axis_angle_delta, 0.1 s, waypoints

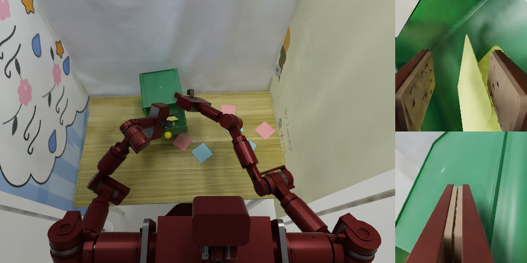R 640 129 232, 60 72 -34, 35 -62 -70, 0. L 527 160 224, 48 -43 -76, -73 29 -62, 30. Camera -1 53 1313, 40 -1 -92, 0 -100 1

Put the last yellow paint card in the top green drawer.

right position: 0.0 0.0 0.0; rotation: -0.81 0.58 0.01 0.7
left position: -2.1 1.8 3.9; rotation: -0.05 1.00 0.07 0.2; gripper: 2.4
